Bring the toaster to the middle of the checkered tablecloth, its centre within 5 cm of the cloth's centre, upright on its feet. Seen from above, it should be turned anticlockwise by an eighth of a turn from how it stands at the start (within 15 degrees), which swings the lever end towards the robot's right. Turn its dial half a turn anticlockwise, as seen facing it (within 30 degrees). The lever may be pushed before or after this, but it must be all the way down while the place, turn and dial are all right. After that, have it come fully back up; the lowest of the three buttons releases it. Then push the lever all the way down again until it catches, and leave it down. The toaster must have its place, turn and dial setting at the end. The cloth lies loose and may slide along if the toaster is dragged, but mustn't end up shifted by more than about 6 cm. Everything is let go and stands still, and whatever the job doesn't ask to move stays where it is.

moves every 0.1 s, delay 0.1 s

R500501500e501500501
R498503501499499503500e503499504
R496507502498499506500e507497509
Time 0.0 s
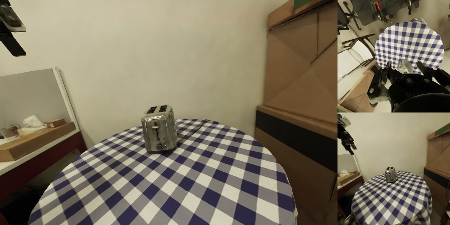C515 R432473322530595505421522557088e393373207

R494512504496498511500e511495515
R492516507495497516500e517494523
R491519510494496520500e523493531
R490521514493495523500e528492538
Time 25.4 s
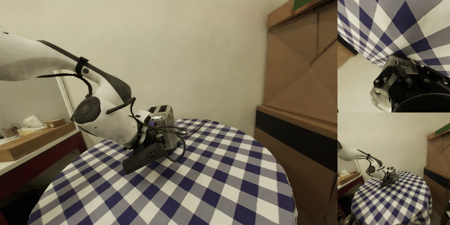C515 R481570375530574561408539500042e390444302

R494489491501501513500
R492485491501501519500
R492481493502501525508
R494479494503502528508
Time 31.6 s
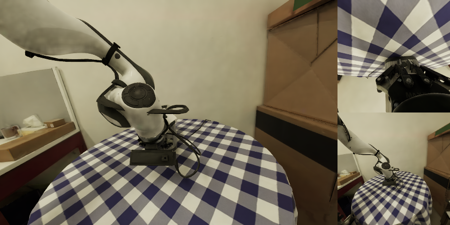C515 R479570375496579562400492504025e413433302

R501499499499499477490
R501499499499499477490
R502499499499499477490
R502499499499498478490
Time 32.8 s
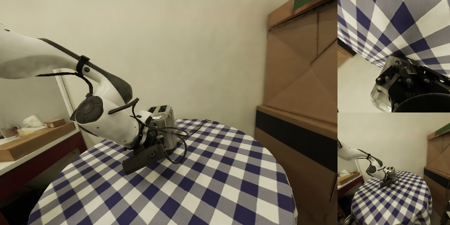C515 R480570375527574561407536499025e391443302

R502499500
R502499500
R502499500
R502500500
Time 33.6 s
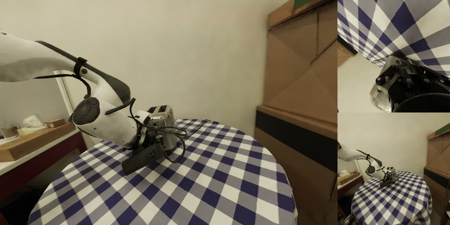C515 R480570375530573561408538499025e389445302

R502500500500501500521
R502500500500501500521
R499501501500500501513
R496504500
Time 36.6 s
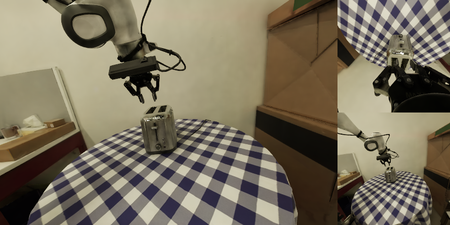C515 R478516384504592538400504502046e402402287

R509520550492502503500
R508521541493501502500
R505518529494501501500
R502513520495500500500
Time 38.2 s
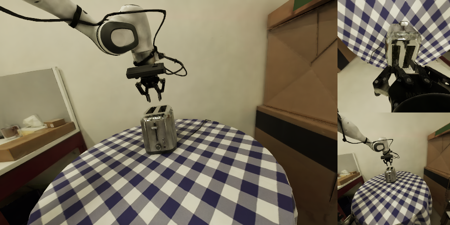C515 R480521402501595531400499504046e407419298

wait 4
R500507501500501500500
R501514504500502500500
R501525508
R502531512
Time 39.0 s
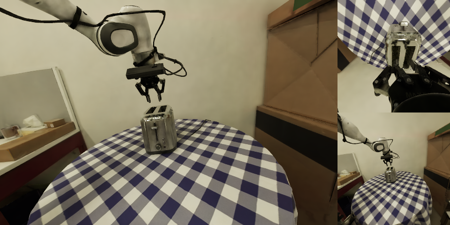C515 R480522402501595530400500505046e406420298

R502527513
R503526515503502500500
R503522516504502501500
R503520517504501501500
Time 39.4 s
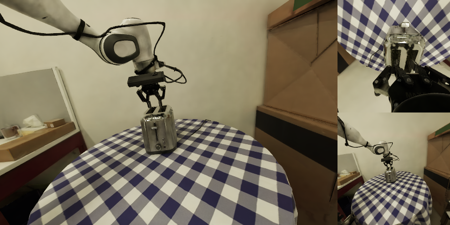C515 R480530403502596527400501505046e407426300

R504517517505501501500
R504514516505501501500
R503512515505501501500
R503511515505501500500
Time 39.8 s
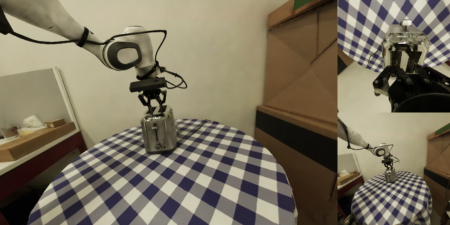C515 R480535404502596527400501505046e408430302

R503510515505502500500
R502508514505502500500
R503508513505502501500
R503507512505501501500
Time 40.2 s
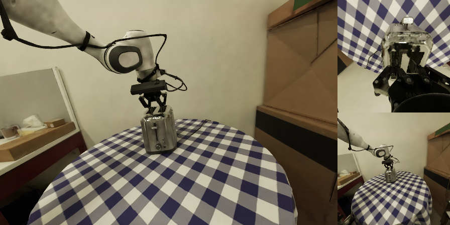C515 R480537405502596526400501505046e409432302

R503505512505501501500
R503504511505501501500
R502502511505501501500
R502501510505501501500
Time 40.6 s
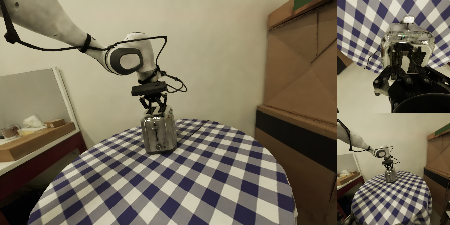C515 R480538406502596526400501505046e409434302

R502501510505501501460
R502501510505501501460
R502501508504501501460
R502501505503500500468
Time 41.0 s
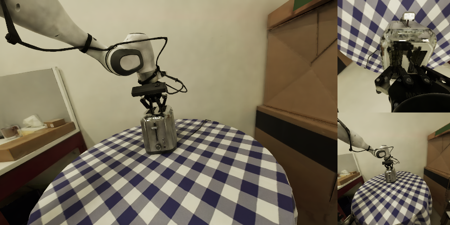C515 R480538407502596529400500506028e410434303

R501501503502500500477
R501501503502500500477
R501501503502500500477
R501501503
R501501503
R501501503
R501501503
R501501503
R501501503
R501501503
R501501503
R501501503
R501501503
R501501503
R501501503
R501493502
R501485502
R501473502
R500460501
R500451497502498500490
R499441493502497500490
R498441489502491500490
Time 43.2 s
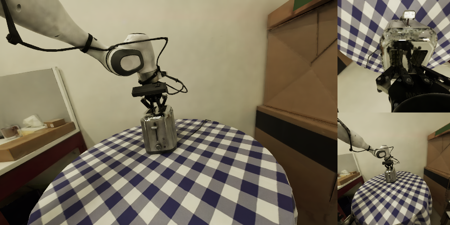C515 R481538408502596529400500506024e410433302

R495443484502485501490
R493450479501480502490
R492457476501478502490
R492462474502477502490
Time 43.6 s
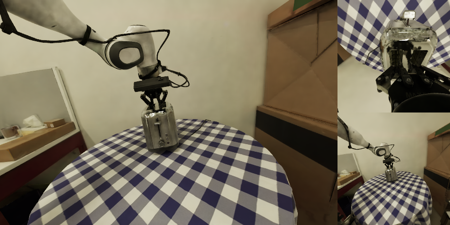C515 R481533405500596529400502493024e410429301

R491465474502477503490
R489465475503477504490
R488465477503477504490
R487463478504477505490
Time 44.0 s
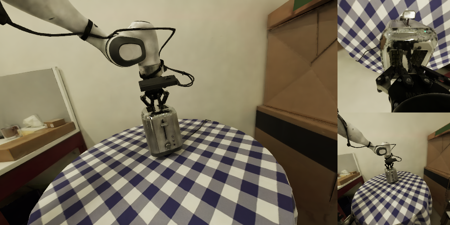C515 R482534397495596526404502472024e411425300

R487462479504477505490
R486462480504478505490
R487462481504480504490
R487462484504482504490
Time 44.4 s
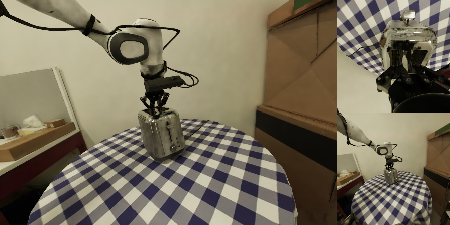C515 R481535391488596524412501453024e412422299

R487462486503485504490
R487463487503486504490
R488463487502487504490
R489462490503490504490
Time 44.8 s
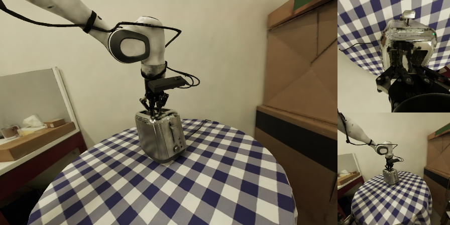C515 R480535387485596523419501441024e413420298

R490462490503491504490
R490462491503491504490
R489462492502493504490
R489462494502495504490
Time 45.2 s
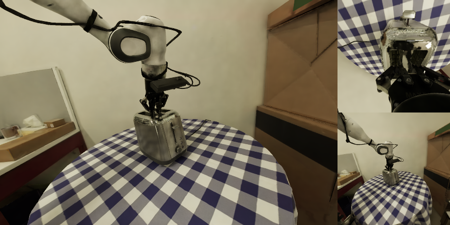C515 R480536385483596521424501435024e414420298

R489461496502496504490
R490461497503497504490
R490461497503497504490
R490462497503497504490
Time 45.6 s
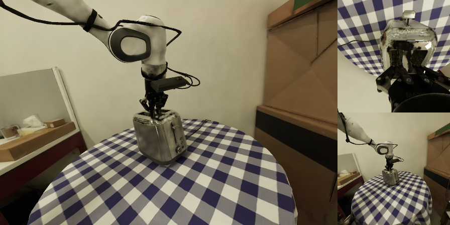C515 R480536385483596521425501434024e414419297

R491462499503498504490
R493464503504499503490
R495468508504499502490
R497474510504500501490
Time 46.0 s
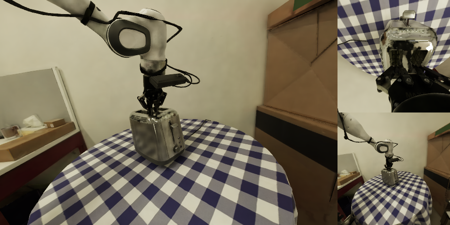C515 R478531382480596519426498432024e414415295

R498483509503500500490
R499493506
R500501503
R501506501
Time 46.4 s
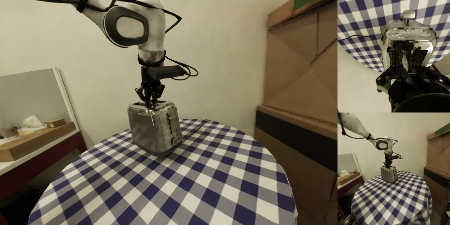C515 R477524384478595523426500432024e414411293

R502507500
R504505501
R504504503
R505503504
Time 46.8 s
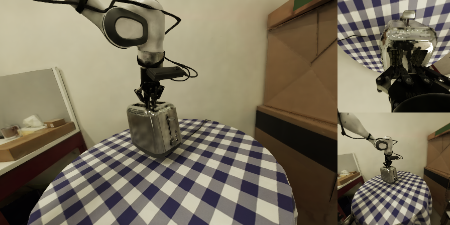C515 R476525383478595522426499432024e414411293

R505502504
R505501504
R505500505
R504500504
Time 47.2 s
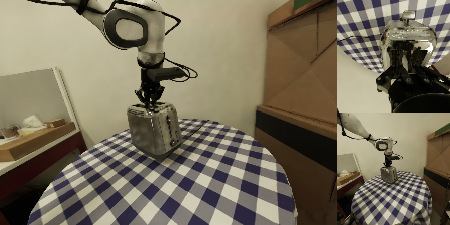C515 R477526383478595522427499432024e414412294

R503499503
R502500501
hold
Re504498498
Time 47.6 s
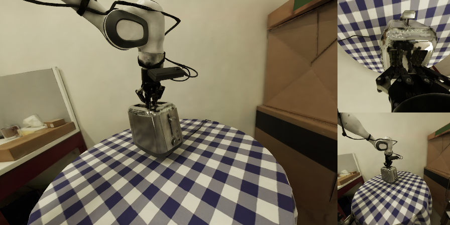C515 R477526384479595522427500432024e414412294

Re504498498
hold
hold
R497508501
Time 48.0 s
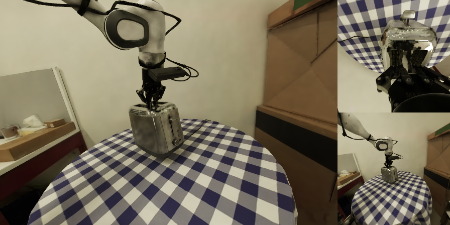C515 R478526384480595522426500432024e414412294

R497517500
R498523500
R500526499
R501524500
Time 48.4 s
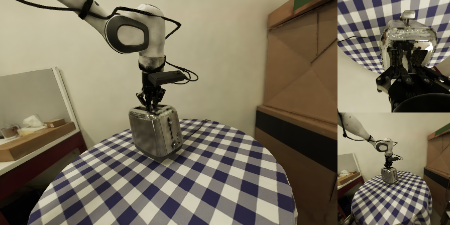C515 R477530384479595522426500433024e415413295

R502520501
R501516503
R501513504
R500508504
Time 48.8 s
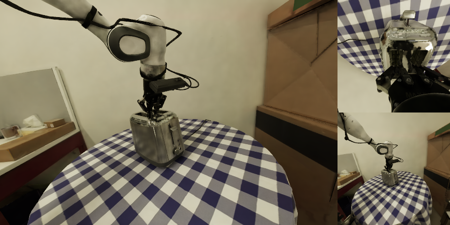C515 R477536383480596521426499433024e416416296

R500508504
R500509503
R500511503
R500511502
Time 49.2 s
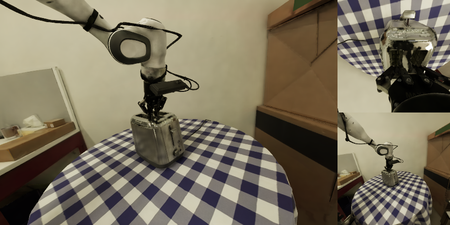C515 R477538384480596521426499433024e416418297

R500509502
R500508502
R499508502
R499508502
R499508502
